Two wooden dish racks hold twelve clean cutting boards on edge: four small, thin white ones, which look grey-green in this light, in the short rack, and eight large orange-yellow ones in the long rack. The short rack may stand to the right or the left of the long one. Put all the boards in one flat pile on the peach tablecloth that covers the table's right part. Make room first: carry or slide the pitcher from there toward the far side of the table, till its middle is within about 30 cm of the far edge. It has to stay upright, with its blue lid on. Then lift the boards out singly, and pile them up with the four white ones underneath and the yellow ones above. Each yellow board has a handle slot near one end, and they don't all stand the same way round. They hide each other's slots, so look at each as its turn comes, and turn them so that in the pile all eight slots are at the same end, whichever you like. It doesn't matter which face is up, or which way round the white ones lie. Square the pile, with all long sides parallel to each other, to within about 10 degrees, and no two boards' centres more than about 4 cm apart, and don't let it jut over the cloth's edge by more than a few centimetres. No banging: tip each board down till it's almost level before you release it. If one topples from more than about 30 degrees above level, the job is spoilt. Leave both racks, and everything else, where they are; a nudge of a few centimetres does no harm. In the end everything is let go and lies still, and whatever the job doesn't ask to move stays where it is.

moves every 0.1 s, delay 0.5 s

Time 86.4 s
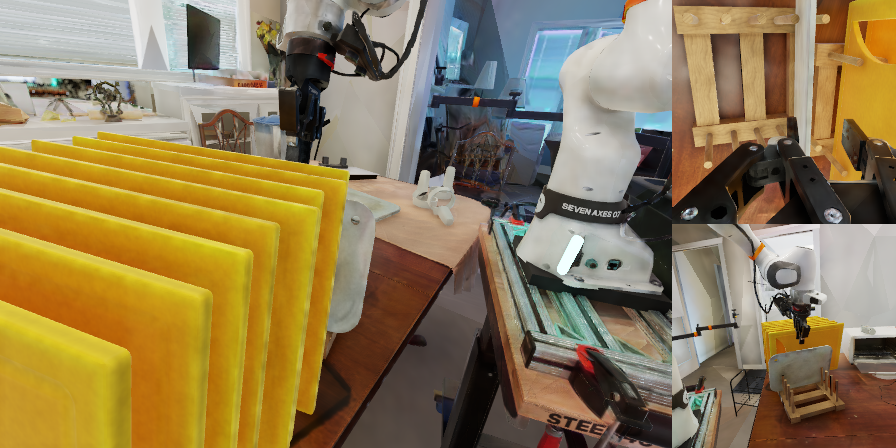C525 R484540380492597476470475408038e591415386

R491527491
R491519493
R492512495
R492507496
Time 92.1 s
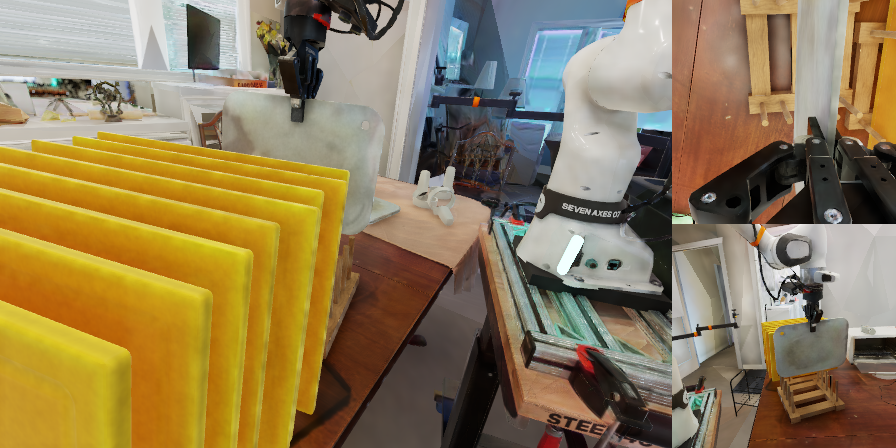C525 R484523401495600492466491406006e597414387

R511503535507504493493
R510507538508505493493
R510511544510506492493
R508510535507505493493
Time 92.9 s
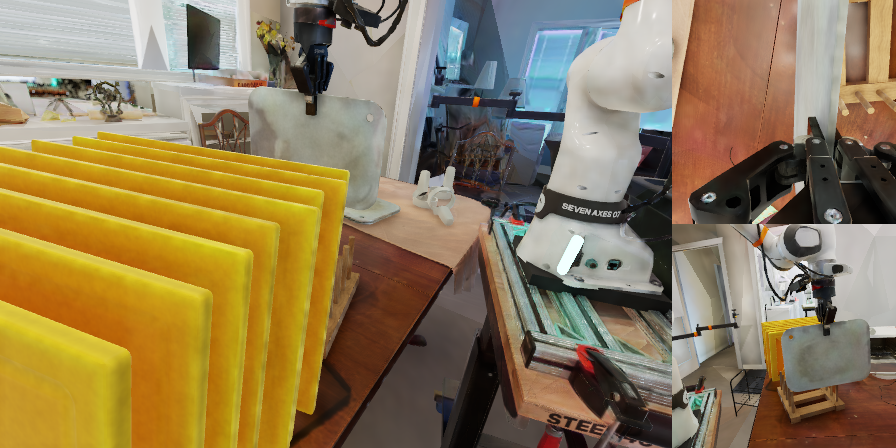C525 R489523424502599511458511410006e596414389

R506514536507504493493
R506515538508505493493
R507518544509505493493
R506514535507504494493
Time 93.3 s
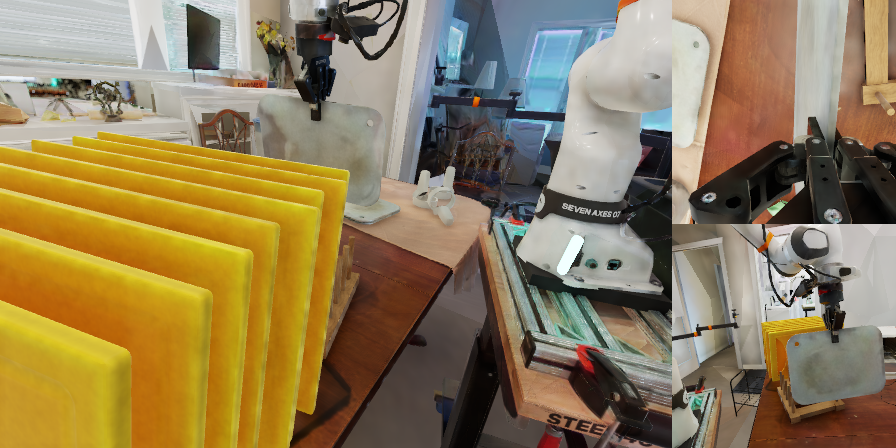C525 R491526433507598518456519412006e592415391

R506516536507504494493
R506517538507505493493
R506520543509505493493
R505516535507504494493
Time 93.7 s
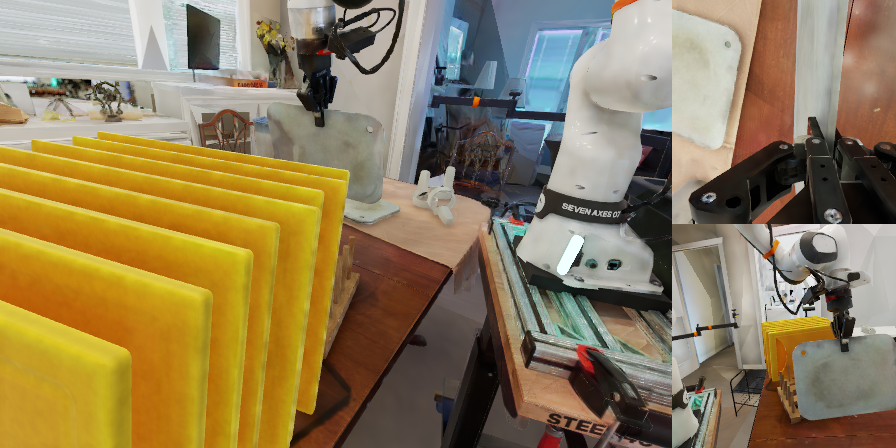C525 R493531445514595527453530417006e587416393

R506518536507504493493
R506518538507505493493
R507520544509505492493
R506516535506504493493
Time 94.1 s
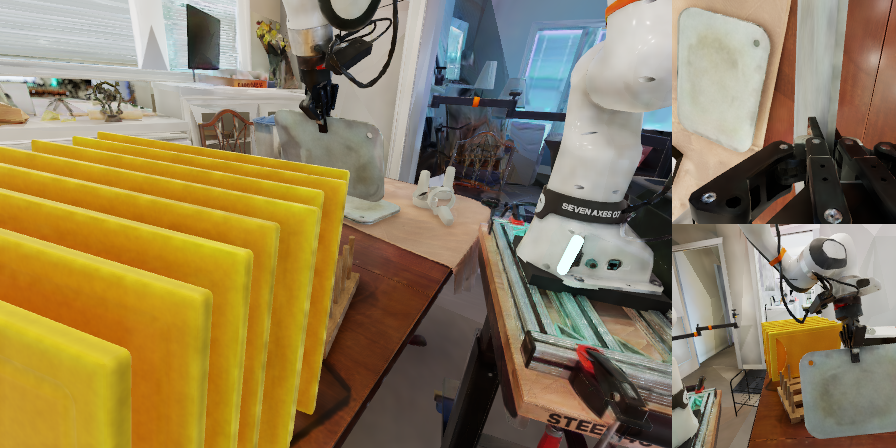C525 R495536455519592533451539422006e582419396

R507517536507505492493
R508518538507505492493
R510519544509506491493
R509516535507505492493
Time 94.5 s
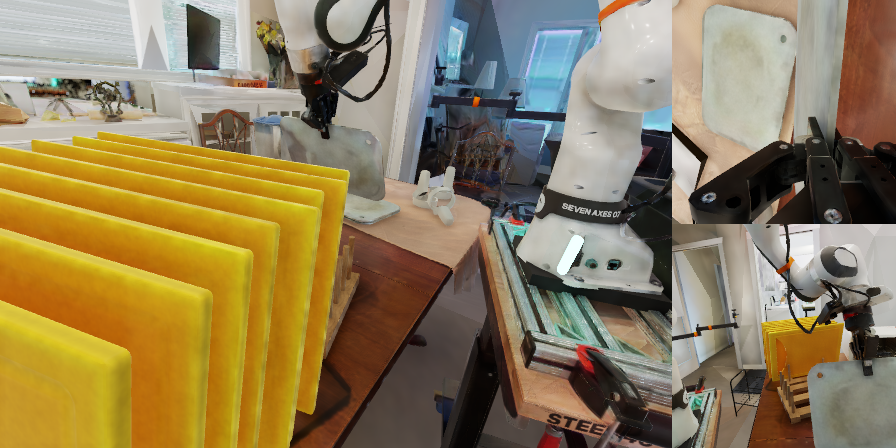C525 R496540464524589539451546426006e576421399

R510517536507505491493
R510518538508505490493
R511520543509506489493
R509516534507505491493
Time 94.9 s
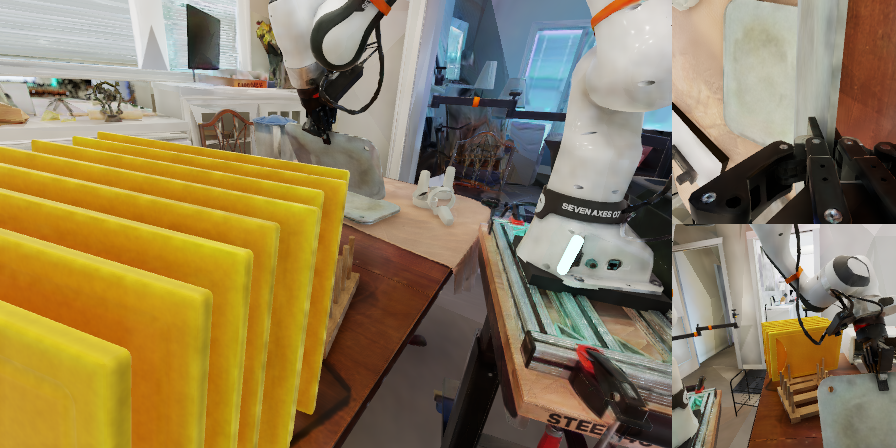C525 R498546476530584545450554432006e569426403

R509519535507505490493
R510520537508505490493
R512522542509506489493
R511518534507505490493
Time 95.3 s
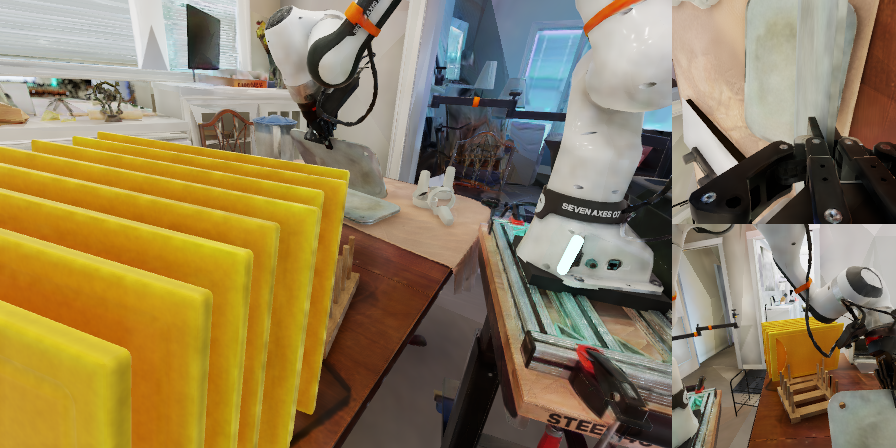C525 R499550485536579549451561438006e563431406

R512522533508505489493
R512525533510505488493
R514529536511505487493
R512524528509504489493
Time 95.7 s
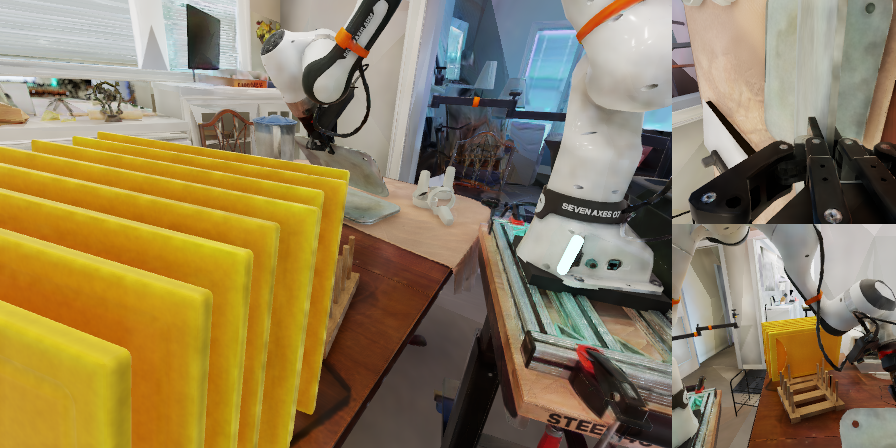C525 R501557496543572554453569445006e556439409

R513529523510503487493
R515533519512502486493
R516535516514502485493
R515536513513502485493
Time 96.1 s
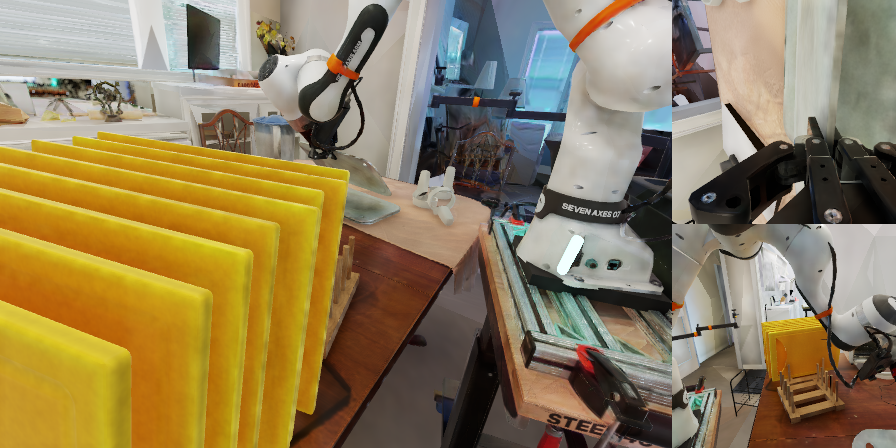C525 R504563505550564558456577453006e549448412

R512533510512502486493
R510528509510502488493
R509521509509502489493
R509515508507502491493
